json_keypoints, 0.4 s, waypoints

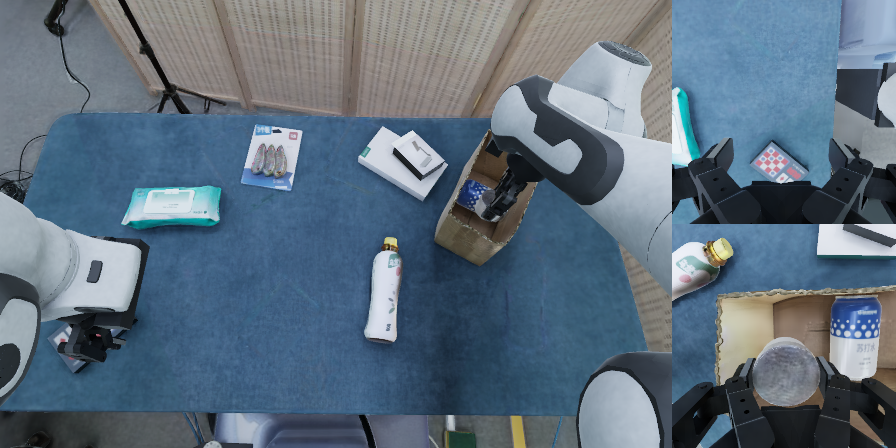R 576 -343 159, -21 16 -96, 84 -47 -27, 53. L 329 251 309, -1 1 -100, -100 0 1, 85. Camera 242 -31 860, 37 -1 -93, 3 -100 2
{"right": {"points": [601.9, -362.6, 274.7, 545.9, -325.7, 168.8, 606.8, -360.0, 149.5]}, "left": {"points": [331.0, 249.9, 429.0, 276.8, 251.1, 309.8, 381.7, 250.6, 308.2]}}

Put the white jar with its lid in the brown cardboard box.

{"right": {"points": [601.4, -358.0, 210.8, 565.6, -330.0, 98.5, 593.8, -344.8, 90.6]}}
